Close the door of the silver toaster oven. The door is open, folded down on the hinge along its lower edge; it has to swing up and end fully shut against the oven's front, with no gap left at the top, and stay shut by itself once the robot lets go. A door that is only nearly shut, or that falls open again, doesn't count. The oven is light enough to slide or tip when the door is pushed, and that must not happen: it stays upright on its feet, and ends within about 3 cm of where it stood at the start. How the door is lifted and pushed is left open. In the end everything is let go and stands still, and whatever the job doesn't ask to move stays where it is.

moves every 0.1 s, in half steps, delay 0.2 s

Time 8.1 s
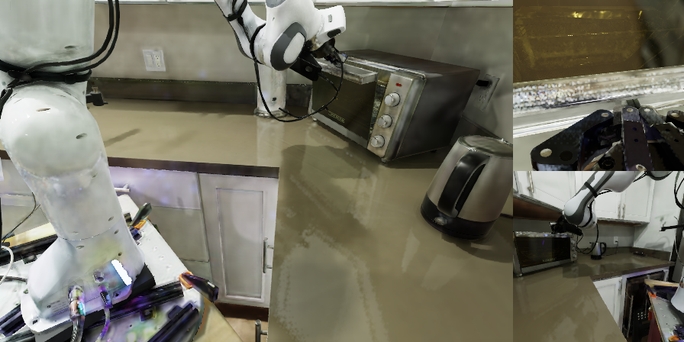C532 R568541474563553557443482580000e453469372

R534490523498498492500
R529492521496498493500
R526494520495496494500
R521496519495496496500
R515500517494496496500
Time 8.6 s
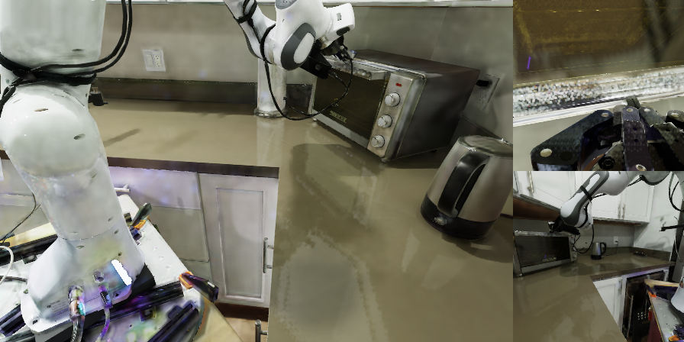C532 R575538477565550557443483580000e457472375

R512496514495496498500
R511490512493496499500
R508490512493496499500
R505492509493496499500
R502496508493496499500
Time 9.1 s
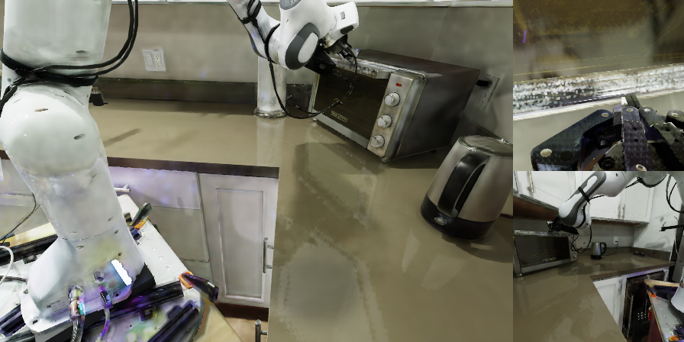C532 R578537479566548557443483580000e459474376

R501502506491496500500
R501502506491496500500
R499502507491496500500
R499500507495498498500
R496500506
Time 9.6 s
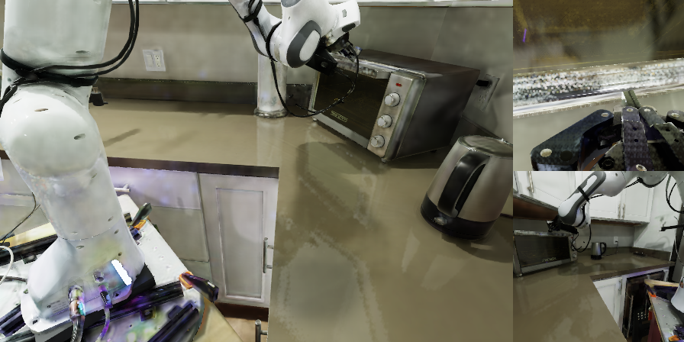C532 R579536479566549557442484580000e459474376

R497500504
hold
hold
hold
hold
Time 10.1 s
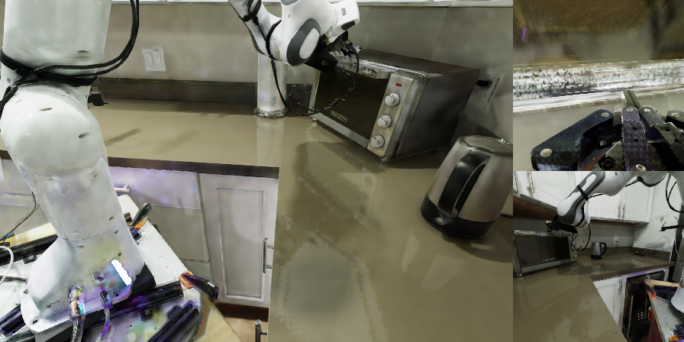C532 R578536480566549557441487580000e458474377

hold
hold
hold
hold
hold
